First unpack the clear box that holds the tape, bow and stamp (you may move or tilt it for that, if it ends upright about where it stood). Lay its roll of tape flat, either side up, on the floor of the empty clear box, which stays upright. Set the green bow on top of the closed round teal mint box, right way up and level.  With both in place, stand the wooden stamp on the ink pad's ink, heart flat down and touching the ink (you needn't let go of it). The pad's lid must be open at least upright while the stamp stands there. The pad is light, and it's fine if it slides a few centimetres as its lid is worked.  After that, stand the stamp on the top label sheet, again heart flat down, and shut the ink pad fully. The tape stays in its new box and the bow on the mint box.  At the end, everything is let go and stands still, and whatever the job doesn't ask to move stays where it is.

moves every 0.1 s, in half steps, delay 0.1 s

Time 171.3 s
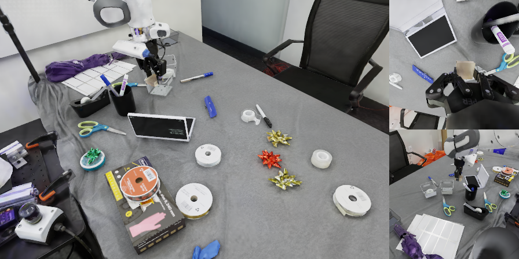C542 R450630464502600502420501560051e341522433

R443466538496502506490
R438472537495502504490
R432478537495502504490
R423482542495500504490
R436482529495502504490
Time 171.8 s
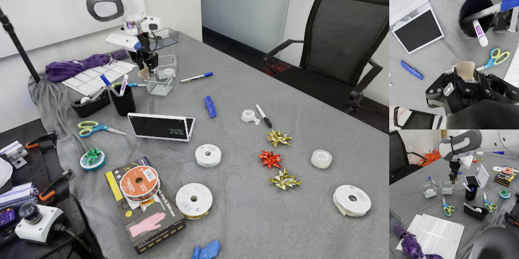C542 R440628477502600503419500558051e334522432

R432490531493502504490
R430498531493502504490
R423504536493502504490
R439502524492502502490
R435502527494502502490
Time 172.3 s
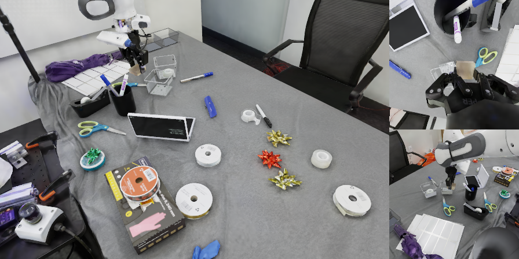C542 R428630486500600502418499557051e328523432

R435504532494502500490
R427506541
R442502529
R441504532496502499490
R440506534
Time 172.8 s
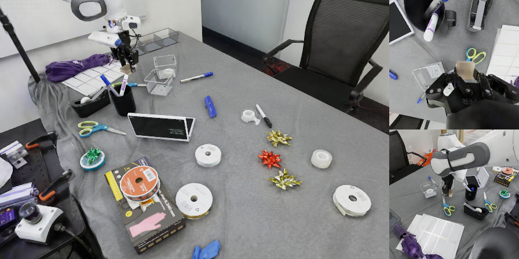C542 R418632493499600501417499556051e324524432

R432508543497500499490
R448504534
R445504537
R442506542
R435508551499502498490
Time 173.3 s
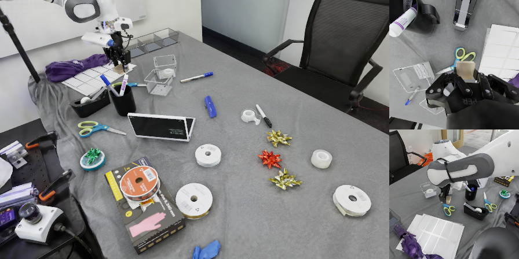C542 R407635500499600500416499554051e319526432

R450502540
R447504543e470518499
R443504546e470520499
R433508552499502498490
R445502539
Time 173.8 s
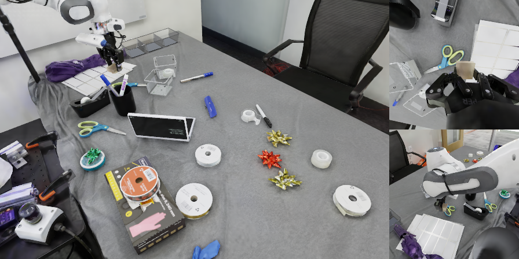C542 R396639510499600501415499552051e316530432

R442504540
R441504545
R431504552499502498490
R445498539
R449514538
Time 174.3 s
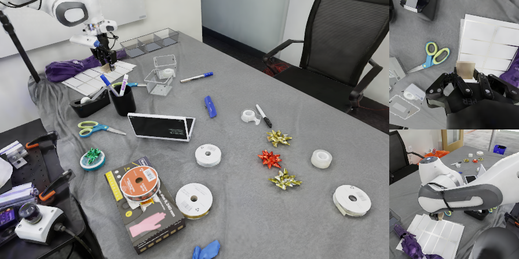C542 R385643519499600501414499551051e313535433

R450528535
R463526529
R477534520
R494538515
R501530510
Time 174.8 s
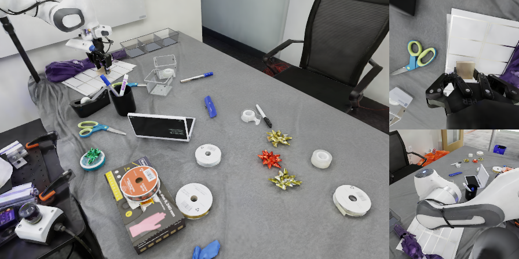C542 R378650522499600499413500550051e311539434

R505518509
R504506511
R503506510
R503506510
R503506510
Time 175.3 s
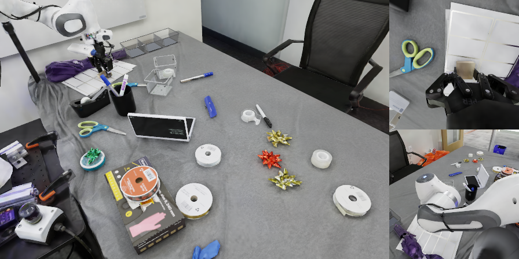C542 R378654522499600499414500550051e312542435

R502506508502504499520
R502506508502504499520
R502506508502504499520
R502502508501502497513
R501490508
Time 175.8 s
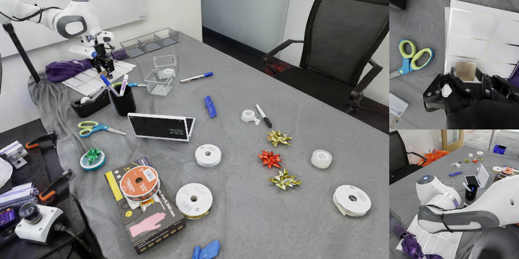C542 R379656523500600500414500551071e312543435

R498488507
R499488503
R500490500
R501492497
R501492496
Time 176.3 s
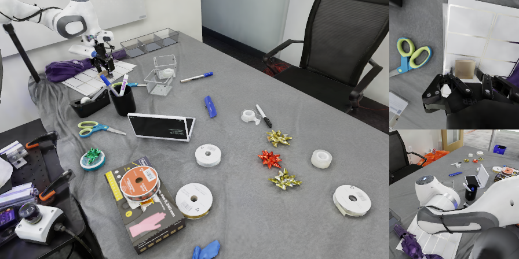C542 R379655524500600501414500551071e312543435

R501492496
R501492496
R499478496
R496462495
R494450496
R491442492
R487456487
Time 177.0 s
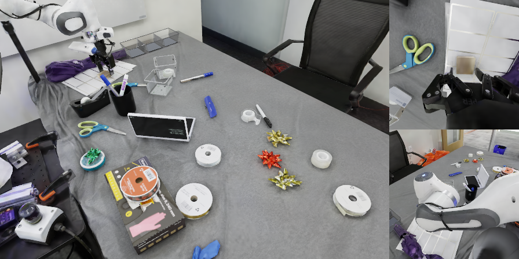C542 R380651525502600502414501551071e312542435

R486474482495502504500
R486490477495502504500
R486498475495500504500
R487500475495500504500
R486500477495500504500
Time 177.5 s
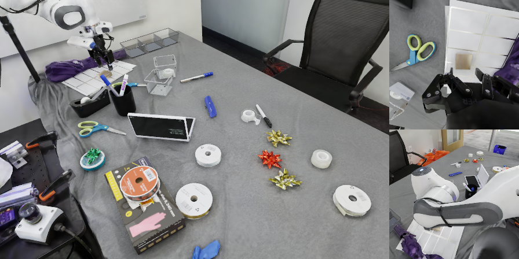C542 R380647526501600502414500552071e312539434

R489498480
R492496488
R496494493
R499496498
hold
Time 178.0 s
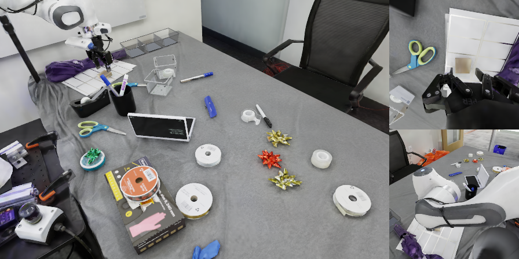C542 R378647523500600500415500552071e311538434

hold
hold
hold
hold
hold
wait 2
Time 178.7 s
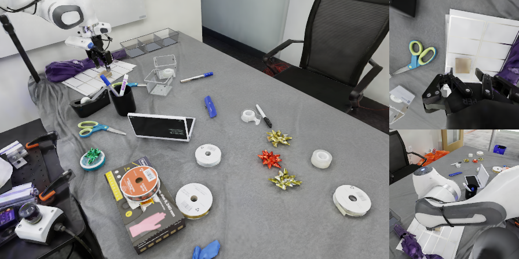C542 R378646523500600500414500552071e311538434

hold
R508490491500498500460
R515480482500498500460
R523462467500498500460
R527448455500498500460
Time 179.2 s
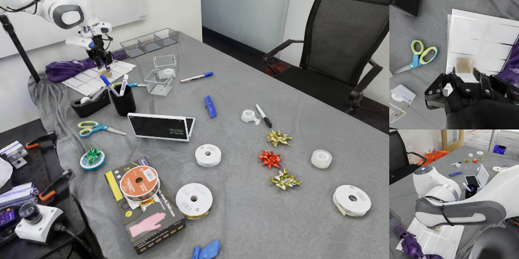C542 R380646522500600500414500551053e311537433

R537434427501496502460
R546428403501494502463
R552426384501492504472
R555428373501492504482
R554428371501490504492
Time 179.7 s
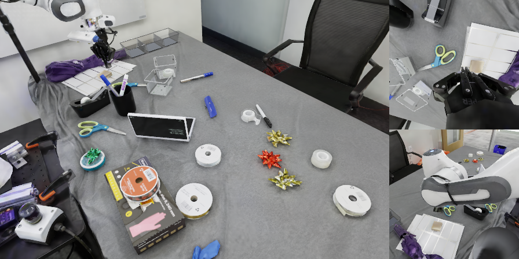C542 R392635509502600499412502548004e311528430

R553430371501490504500
R552430376501490504500
R552430378503490503500
R553430379503490503500
R554432381503490503500e507436456
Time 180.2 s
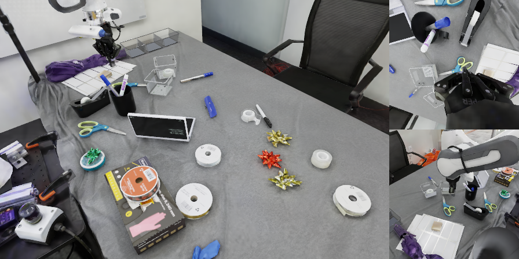C542 R407621484501600498409502541000e312515423

R554434383503490503500e510442459
R557438385503490503500
R561450383503490501500
R563460385504490501500
R567476383504490501500
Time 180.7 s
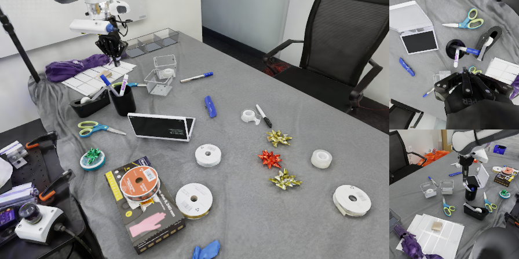C542 R419611463500600498407500536000e315507418

R573490381504490501500
R581504381504490499500
R588512383503490497500
R592518383503490495500
R593518385503490495500
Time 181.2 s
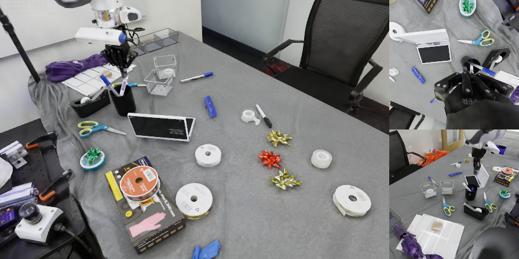C542 R433611436497600499405498530000e326502416

R594522387503490495500e591474487
R595524387503490495500e597476483
R596524389504490494500
R597522390504490494500
R597520390504490492500
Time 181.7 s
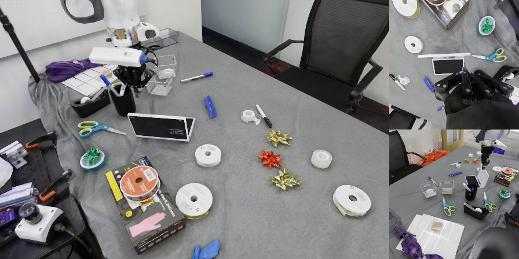C542 R448616411497600499403497524000e342500416

R601518391502488493500
R589534418502490493500
R577550441502492493500
R557570475500496494500
R542584501499498492500
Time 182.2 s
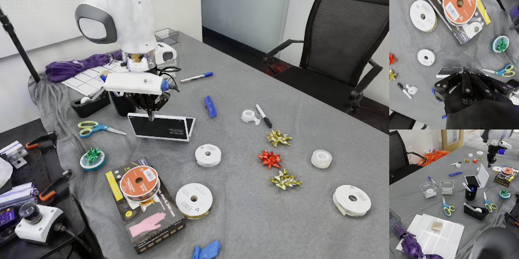C542 R459623393496600500402496519000e358500413

R536564513499500492500
R533540510497500490500
R540516533497502490500
R547504560499502490500
R551500584499504490500
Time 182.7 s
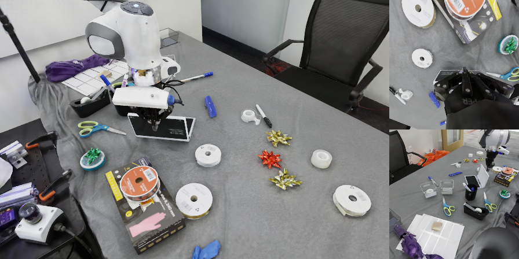C542 R460631397496600500401496516000e363504415

R548500596499504490500
R545504599498506492500
R541508600498506494500
R539518599496506495500
R538528597496506495500
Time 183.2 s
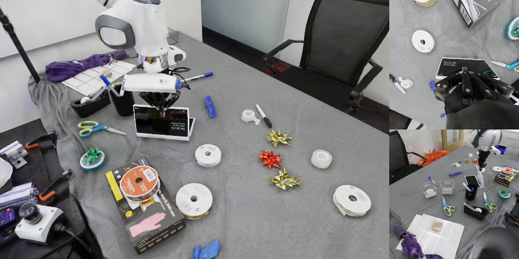C542 R464630412498600501401498516000e362506417

R537544593496506495500
R537556589499508496500
R539570580499508496500
R539580569499508496500
R540580556499506496500
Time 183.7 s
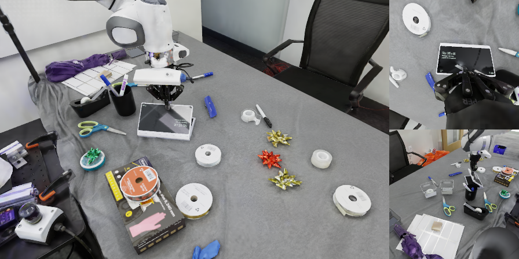C542 R466638429498600500401498516000e363514423

R536576547499506496500
R535560535501506496500
R534548527503508495500
R532534519503508495500
R529524518503508495500
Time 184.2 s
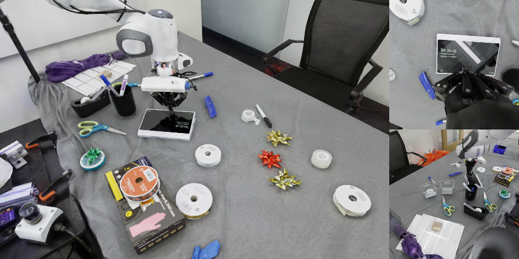C542 R468648433497600498401497515000e366522427

R526518517503508495500
R525514517504508494500
R522512516504506494500
R521512514504506494500
R521512514503506495500
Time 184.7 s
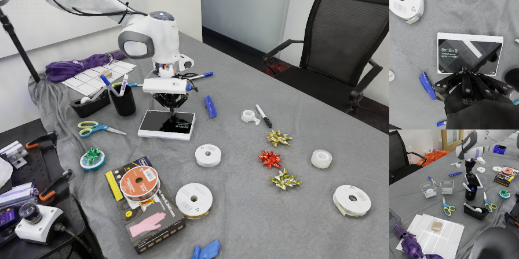C542 R468648433497600499401498516000e367524427

R520512510503506495500
R517510507501504496500
R511506503
R504502501
hold
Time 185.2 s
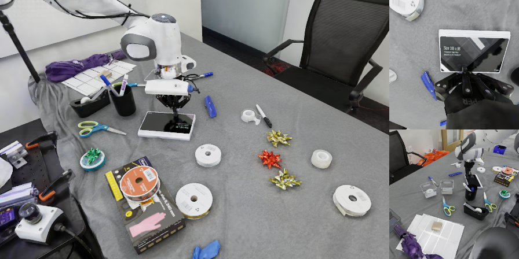C542 R471650435499600500402499519000e368526428

R498496501
R498496501
R498496501
R498496501
R498496501
R498496501
R498496501
R498496501
R497500499
R496502499
R496506499
R497508499
R497512499
R497514499
R497516499
R499518498
R501516496
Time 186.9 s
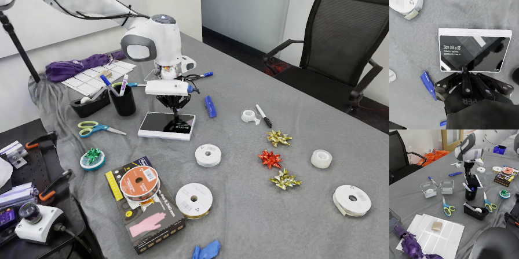C542 R471651436499600500402499519000e368526428

R503514495
R503512495
R503512495
R503512495
R503512495
R503510495
R503508495
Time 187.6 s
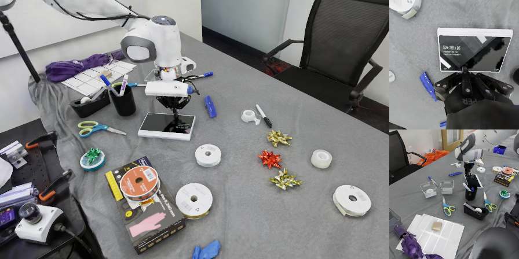C542 R471652436500600501402499519000e369526428

R503508495
R503508495
R503508495
R503508495
R501508496
R501508496
R501508496
R501508496
R501508496
R499508503
R498506507
R495506516
R494506525
R492506532
R488506535
R487506536
R484506535
R482506535
R482506535
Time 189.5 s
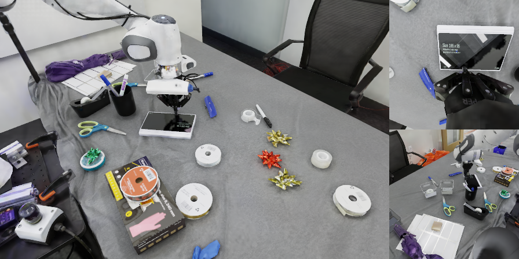C542 R471652439500600501402500518000e368527429

R480506530
R481506525
R481506519
R482506516
R482506514
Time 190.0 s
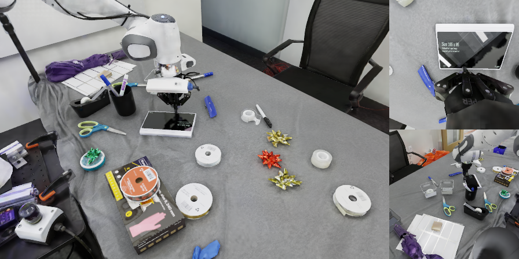C542 R471652441501600501402500518000e367527429

R482506516
R482506516
R482506514
R482506514
R482506514
R482506514
R482506514
R482506514
R483496514
R483488514
R485474513
R485462511
R485426511497506503540
R485390511497508503540
R479354513497514505540
R470332516498516507540
R461322515501520508540
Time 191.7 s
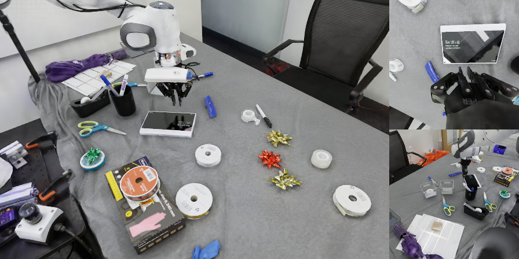C542 R473638444503600500403503522031e363523428

R455322511501522508540
R453340505501520508540
R451358499499520511539
R454392494499516511530e462446473
R457418491499514511521e469458476
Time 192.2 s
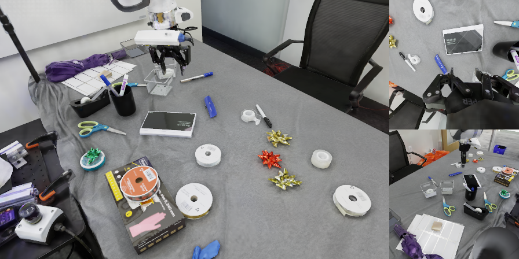C542 R472613448504600501405503531073e357513425

R464446487497510509512
R466466486494506508500
R468476485494504508500
R470480485496504508500
R470480485496504508500
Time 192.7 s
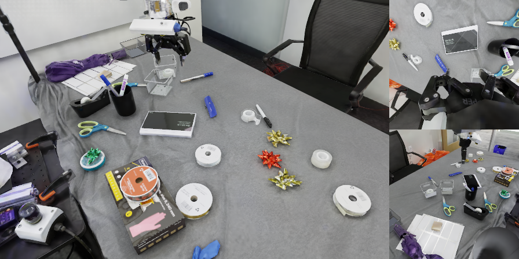C542 R471607448503600502406502534088e355510424

R470480485496504508500
R473480488498504507500
R479486494
R486492496
R492498496
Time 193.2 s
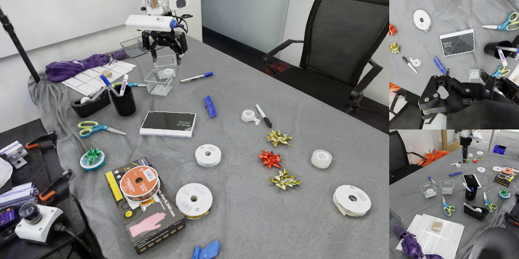C542 R467605446500600500407500536088e354509423

R497502497
hold
R503502501
R503502503
R503502503
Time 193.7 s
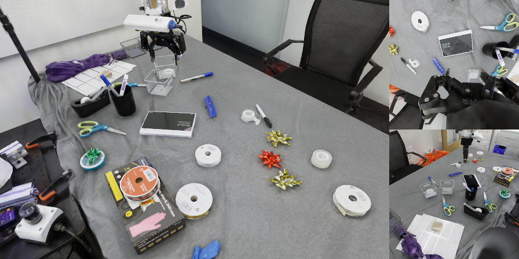C542 R466605446499600500407499536088e353508422

R505502503
R504502501
R506502500
R506502500
R506502500
R506502500
R506502500
R506502500
R506502500
R506502500
R506502500
R506502500
R504500501
R505500503
hold
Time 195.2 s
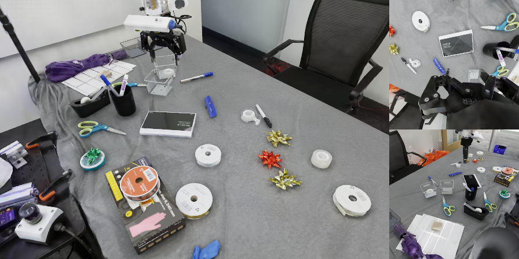C542 R467605446500600500407500536088e353508422

done
